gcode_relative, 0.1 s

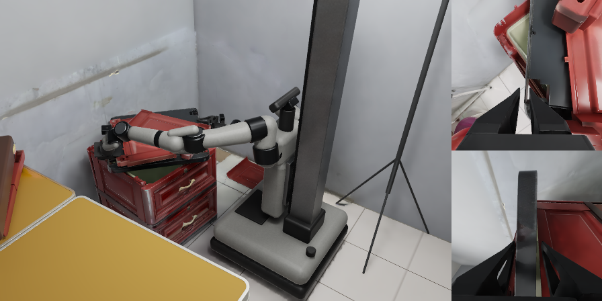R 481 -62 486, 95 30 5, 5 1 -100, 47. L 601 407 506, 48 -24 -84, -63 -76 -14, 17. Camera -600 1236 1483, 48 -67 -56, -82 -58 0

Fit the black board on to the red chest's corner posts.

T1 G91 G1 X-0.6 Y0.5 Z-0.8 A0.0 B0.0 C0.0 S48.3
T2 G91 G1 X0.9 Y-2.1 Z-2.4 A-0.1 B0.1 C-0.1 S18.0
